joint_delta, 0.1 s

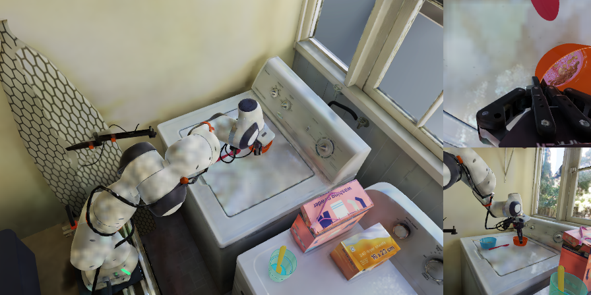R joints -28 32 43 -99 -34 135 60, 715 113 52, 25 1 -97, 50 85 14, 5. Camera 187 -542 1178, 27 53 -80, 89 -46 0

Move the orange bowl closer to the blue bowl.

R500498500496500501506495
